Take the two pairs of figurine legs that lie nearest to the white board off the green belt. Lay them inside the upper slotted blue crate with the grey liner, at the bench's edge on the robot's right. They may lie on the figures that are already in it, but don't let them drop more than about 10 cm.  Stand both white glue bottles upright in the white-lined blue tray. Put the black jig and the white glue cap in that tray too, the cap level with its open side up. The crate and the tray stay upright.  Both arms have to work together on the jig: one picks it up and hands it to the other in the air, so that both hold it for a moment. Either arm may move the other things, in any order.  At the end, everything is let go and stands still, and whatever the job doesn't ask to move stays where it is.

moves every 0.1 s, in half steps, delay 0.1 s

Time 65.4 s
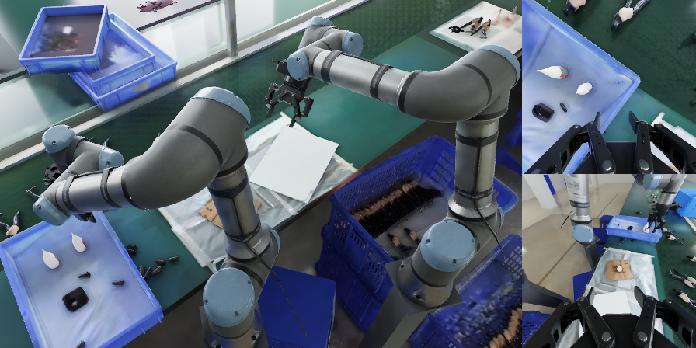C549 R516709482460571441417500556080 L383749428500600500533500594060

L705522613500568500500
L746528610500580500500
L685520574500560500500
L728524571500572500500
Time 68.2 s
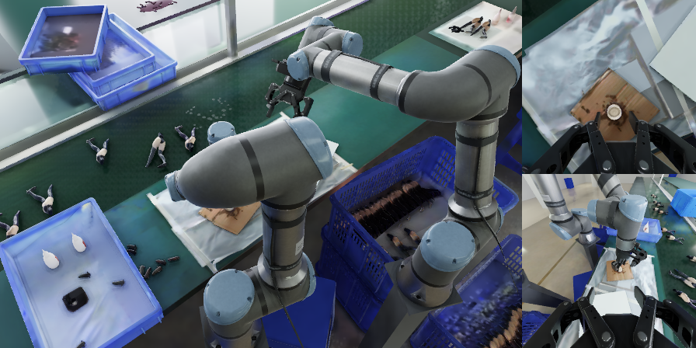C549 R516709482460571441417500556080 L477767449500600501598500518060

L504516499
L502508498
L500506498
hold
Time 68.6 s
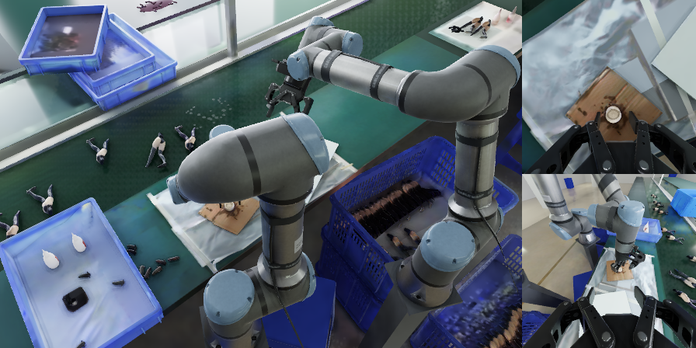C549 R516709482460571441417500556080 L477769449500600501598500518060

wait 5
L500502500
L498506500
L498508500
L500512500
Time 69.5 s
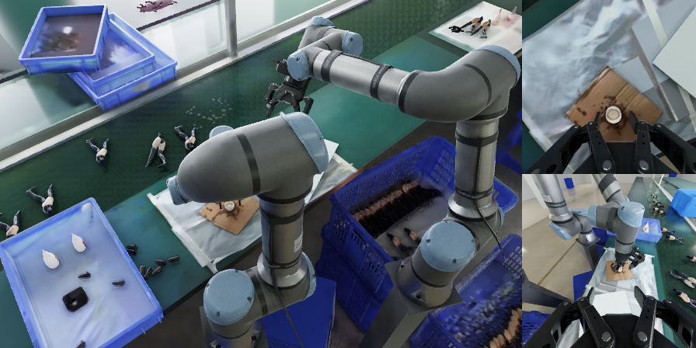C549 R516709482460571441417500556080 L477770449500600500598500518060

L500510500
L500508500
L500504500500500500460
L500502500500500500460
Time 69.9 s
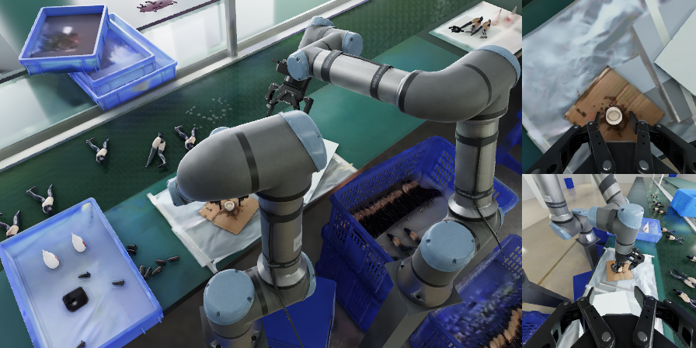C549 R516709482460571441417500556080 L477771449500600500598500518060

L500500500500500500460
hold
L500498500500500500460
L500498500500500500468
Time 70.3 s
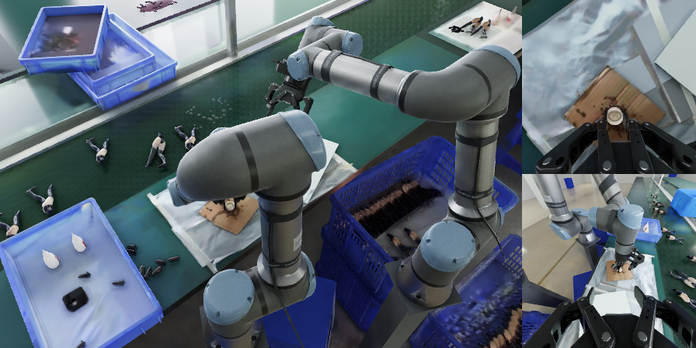C549 R516709482460571441417500556080 L477771449500600500598500518032

L500498500500500500469
L500498500500500500470
L500486500500500500469
L500474500
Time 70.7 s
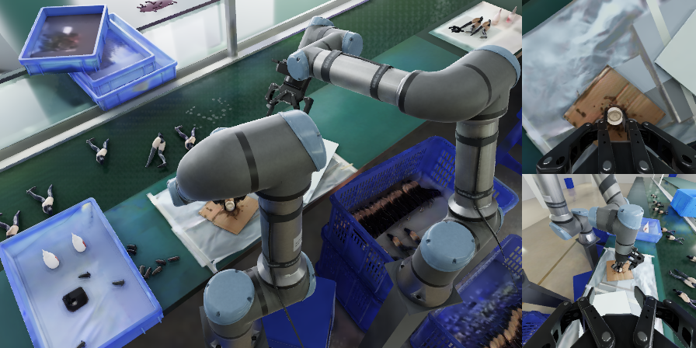C549 R516709482460571441417500556080 L477771449500600500598500518031

L500464502
L500456502
L500458502
L500468502
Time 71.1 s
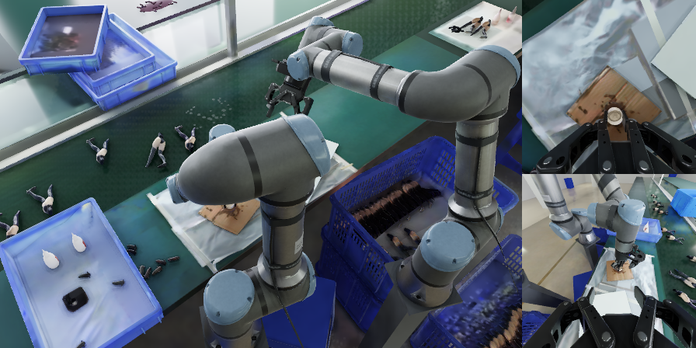C549 R516709482460571441417500556080 L477767449501600500598499518031

L500478502
L500488502
L500494502
L500496502
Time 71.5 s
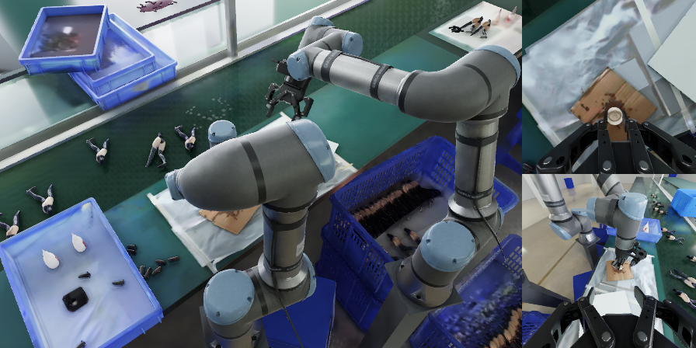C549 R516709482460571441417500556080 L477764449501600500598499518031

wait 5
L494500501
L474496498500498500490
L442490494500494500490
L402482487500490500490
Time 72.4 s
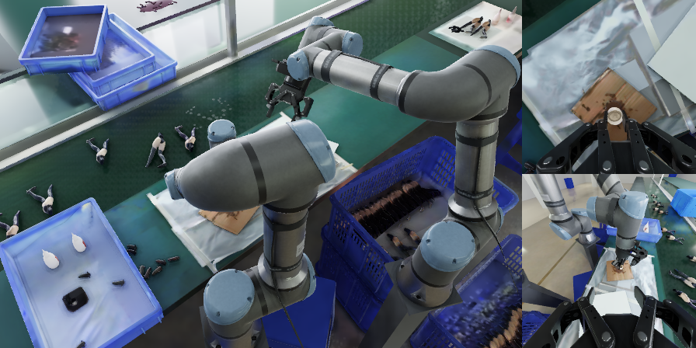C549 R516709482460571441417500556080 L476764449500600500598500518031

L362476477500486500490
L324468460500482500490
L294462440500478500490
L268456416500474500490
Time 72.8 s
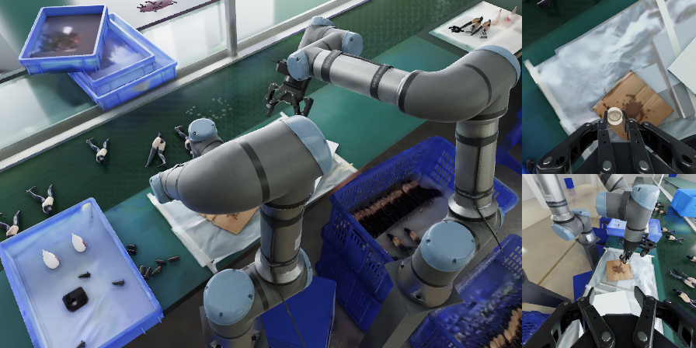C549 R516709482460571441417500556080 L461761447500600500597500524031

L254450386500472500490
L310460404500478500490
L307458379500476500490
L308454355500474500490
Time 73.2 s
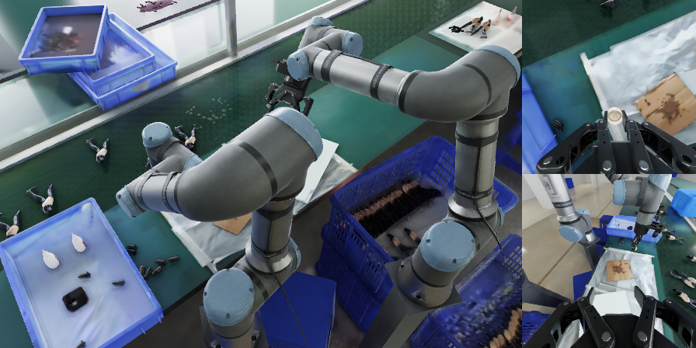C549 R516709482460571441417500556080 L431755434500600500594500535031

L298448318500472500490
L342458348498478500490
L349456325498476500490
L360454304498474500490
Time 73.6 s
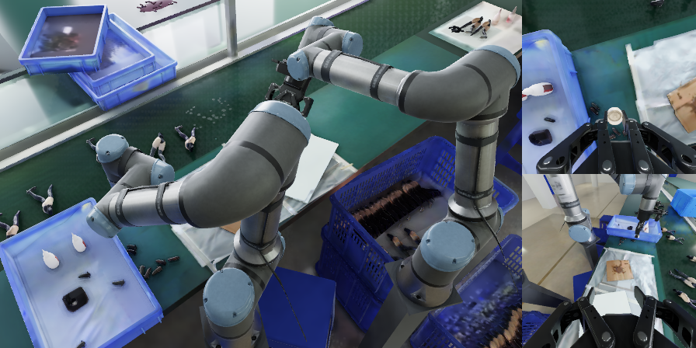C549 R516709482460571441417500556080 L411750418500600500590500544031

L365450279500472500490
L400460319500478500490
L414458310500478500490
L431458307500478500490
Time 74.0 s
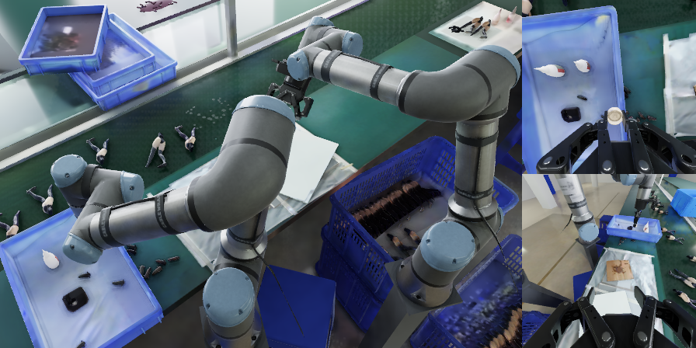C549 R516709482460571441417500556080 L395745395500600500585500553031

L440458301500478500490
L454460302500478500490
L467464321500482500490
L481470351500484500490
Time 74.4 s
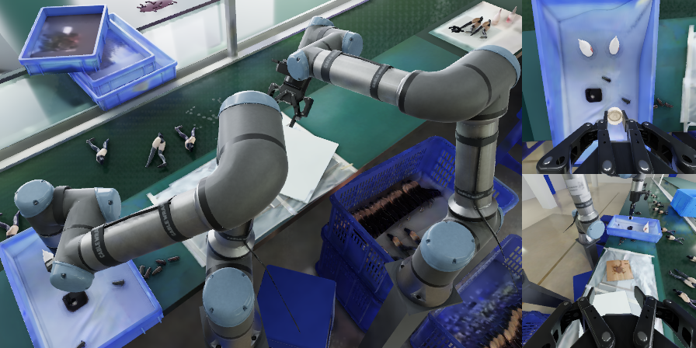C549 R516709482460571441417500556080 L388740372500600500580500560031

L489478389500488500490
L495486429500492500490
L499492459
L500496480
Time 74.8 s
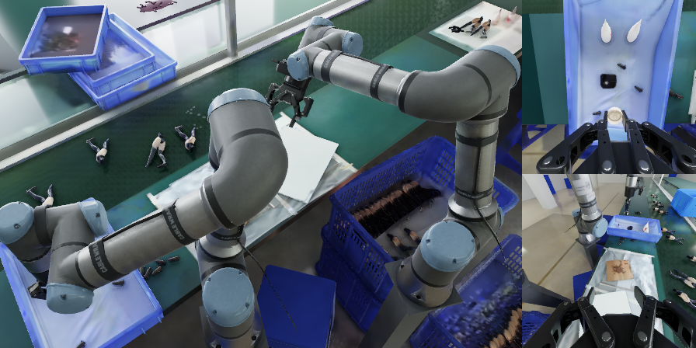C549 R516709482460571441417500556080 L386737357500600500576500565031

L500498490
L501500494
hold
hold
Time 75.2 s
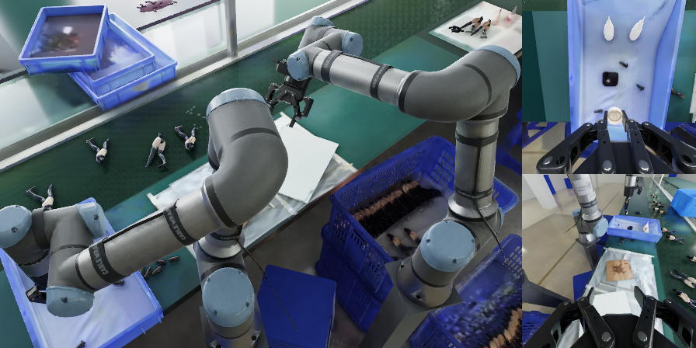C549 R516709482460571441417500556080 L386736355500600500576500565031

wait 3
L500512502
L500524502
L500536502
L500544502
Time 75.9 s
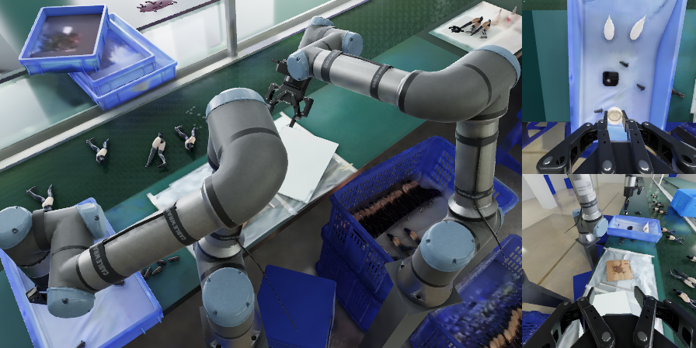C549 R516709482460571441417500556080 L386737355500600500576500565031

L500548502
L500550500
L500550500
L500550500
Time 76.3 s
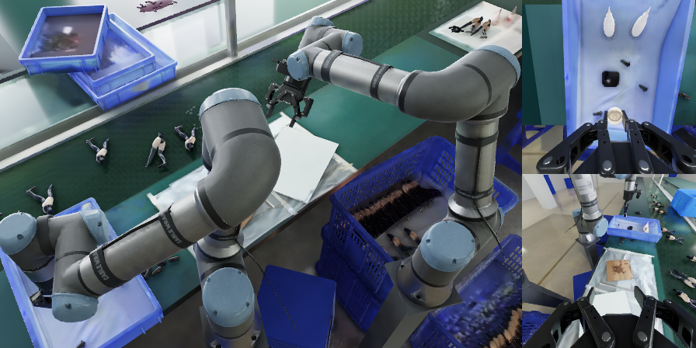C549 R516709482460571441417500556080 L386743355500600500576500565031

L500550500
L500550500
L500550500
L500550500
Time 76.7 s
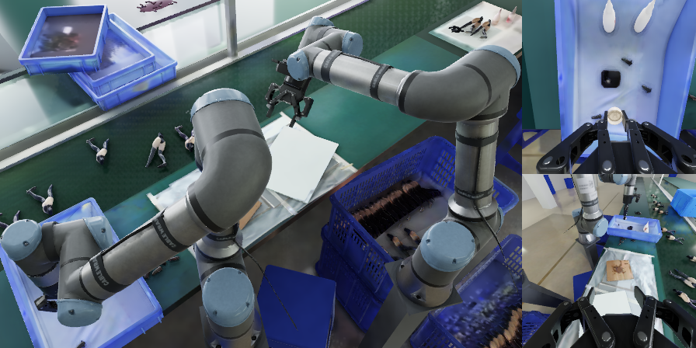C549 R516709482460571441417500556080 L386749355500600500576500565031

L500550500
L500550500
L500550502
L500550502
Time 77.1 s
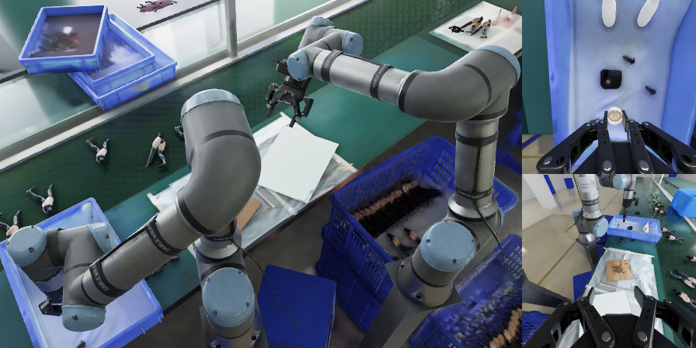C549 R516709482460571441417500556080 L386754355500600500576500565031

L500550502
L500550500
L500550500
L500550500
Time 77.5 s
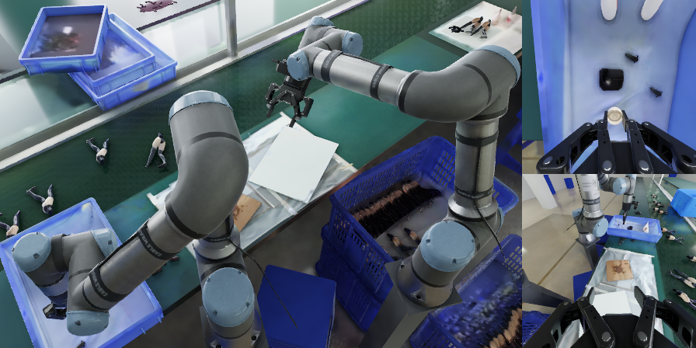C549 R516709482460571441417500556080 L386760355500600500576500565031

L500550500
L500550500
L500540500
L500532500
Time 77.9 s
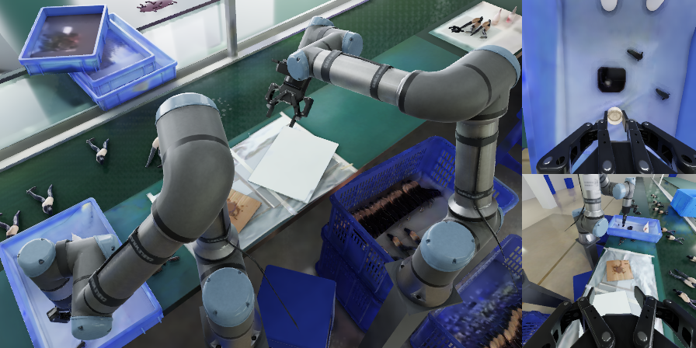C549 R516709482460571441417500556080 L386766355500600500576500565031

L500524502
L500518502
L500514502
L500510500
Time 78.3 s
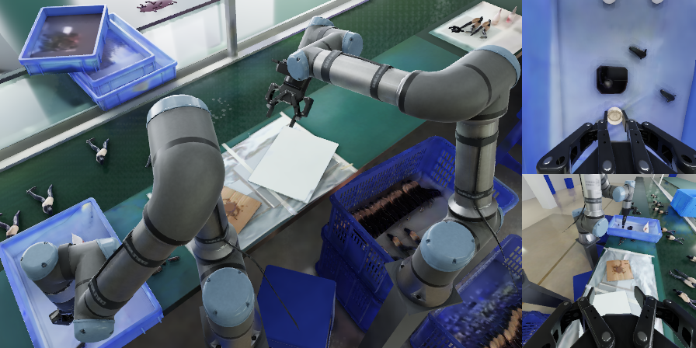C549 R516709482460571441417500556080 L386769355500600500576500565031

L500508500500500500522
L500506500500500500522
L500504500500500500522
L500502502500500500522
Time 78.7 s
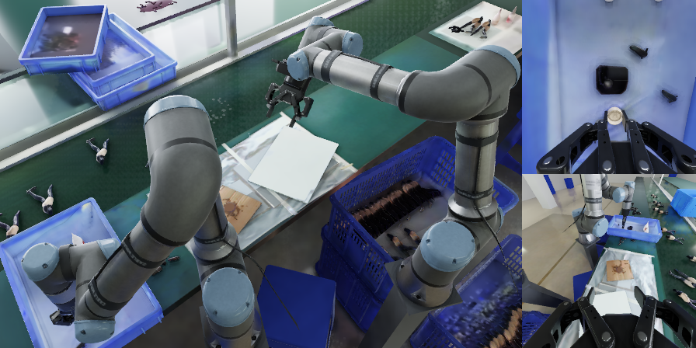C549 R516709482460571441417500556080 L386770355500600500576500565033

L500490502500500500516
L500478502
L500466500
L498456500
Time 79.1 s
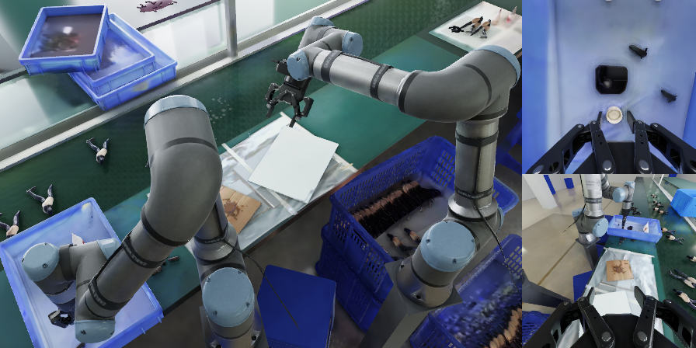C549 R516709482460571441417500556080 L386770355500600500576500565052

L498450500
L498448500
L498452500
L498452500500500500511
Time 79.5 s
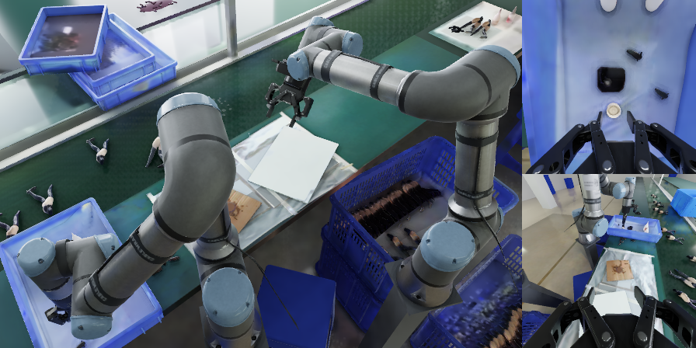C549 R516709482460571441417500556080 L386764355500600500576500565052

L498450500500500500511
L498450500500500500511
L498448500500500500511
L498448500
